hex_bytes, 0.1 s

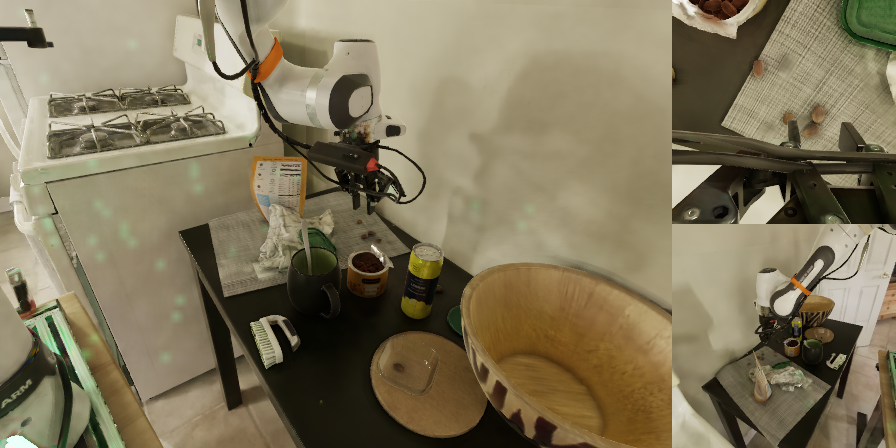R 81 396 709, 13 99 7, -78 6 62, 36. Camera 512, 2 53 85, 100 -4 0

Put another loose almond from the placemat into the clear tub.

7838628508017F274E9BE
